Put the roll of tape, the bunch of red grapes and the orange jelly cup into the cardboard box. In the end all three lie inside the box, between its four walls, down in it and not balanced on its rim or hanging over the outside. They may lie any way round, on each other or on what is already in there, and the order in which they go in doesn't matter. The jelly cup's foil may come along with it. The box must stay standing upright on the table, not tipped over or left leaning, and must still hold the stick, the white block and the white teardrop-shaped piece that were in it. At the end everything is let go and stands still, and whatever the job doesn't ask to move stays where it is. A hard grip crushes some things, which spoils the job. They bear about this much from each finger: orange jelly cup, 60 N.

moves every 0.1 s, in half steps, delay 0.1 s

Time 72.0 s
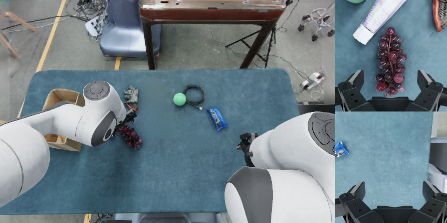C567 R556642270501600501500501400085e554557151 L455695314500600499575501566078e428558228

L502564506
L502560506
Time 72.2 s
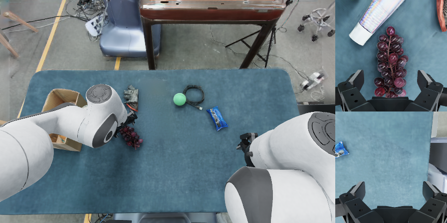C567 R556642270501600501500501400085e554557151 L455701314500600499575500566078e427560233

L501548504
L499532503503500501460
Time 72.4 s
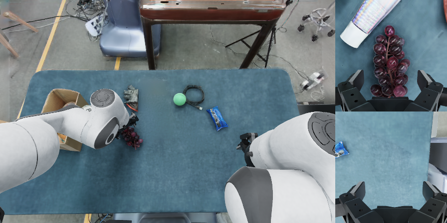C567 R556642270501600501500501400085e554557151 L455707314500600499575500566078e426563237

L501528502500500500460
L501516502500500500460
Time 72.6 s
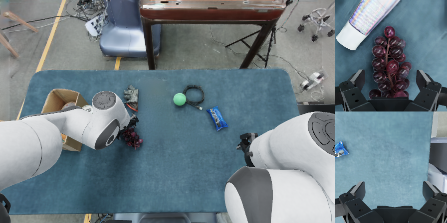C567 R556642270501600501500501400085e554557151 L455710314500600500575500566066e426564239

L499504504500500500460
L499498503501500502460
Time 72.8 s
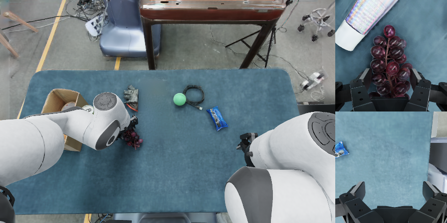C567 R556642270501600501500501400085e554557151 L455710314500600499575500566055e426565240

L499498498500500500460
L500498500500500500460
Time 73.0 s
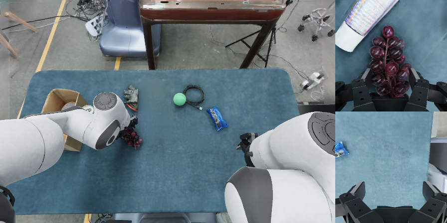C567 R556642270501600501500501400085e554557151 L455710314500600499575500566053e426565240

L500498500500500500460
hold
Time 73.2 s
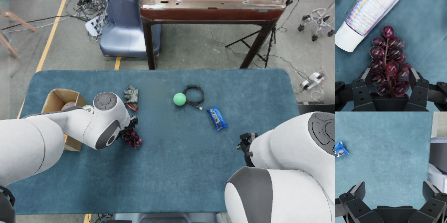C567 R556642270501600501500501400085e554557151 L455710314500600499575501566053e426565239

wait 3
L500484500
L500468500
L499424498500504500490
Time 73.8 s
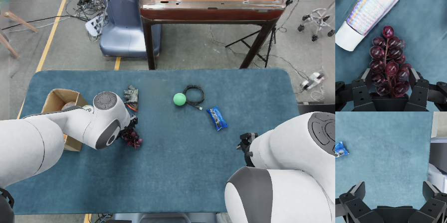C567 R556642270501600501500501400085e554557151 L455707315500600500575500566053e427563237

L499394498500510500490
L491368499500522500490
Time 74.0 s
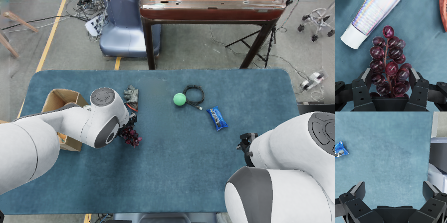C567 R556642270501600501500501400085e554557151 L455697315500600500578500563053e428559230

L485362499500530500490
L455376504497534499490
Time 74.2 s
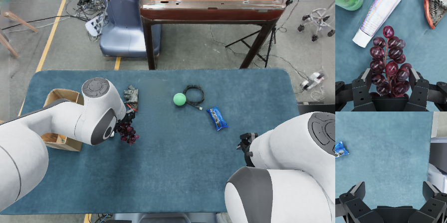C567 R556642270501600501500501400085e554557151 L454682315499600501584500553053e431554219

L430386511497538499490
L397416519497540499490
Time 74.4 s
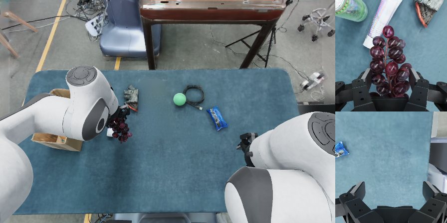C567 R556642270501600501500501400085e554557151 L449672315499600500590501544053e432552213

L383436522499542498490
L372464521499542498490
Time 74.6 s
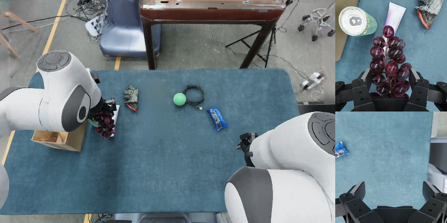C567 R556642270501600501500501400085e554557151 L435662317499600500597501525053e432551209

L368476522499540498490
L365494524500536500490
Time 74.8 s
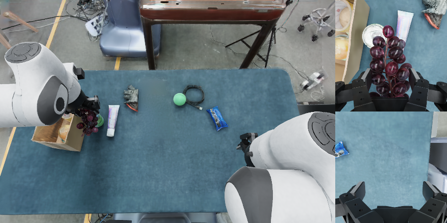C567 R556642270501600501500501400085e554557151 L424660319500600500599500514053e430551209

L364504528500532500490
L374514527500524500490
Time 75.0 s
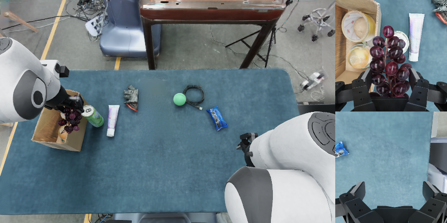C567 R556642270501600501500501400085e554557151 L406660322500600500600500498053e425552212

L384516526500516500490
L423516517498508501490
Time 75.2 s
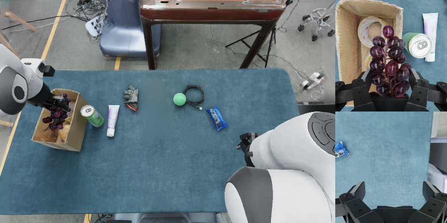C567 R556642270501600501500501400085e554557151 L394661324501600500600499492053e421553216

L451512512
L483504506
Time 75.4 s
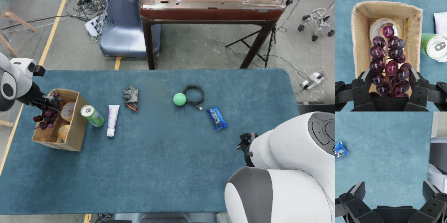C567 R556642270501600501500501400085e554557151 L389663325501600500600499491053e419554218

L493500504
hold
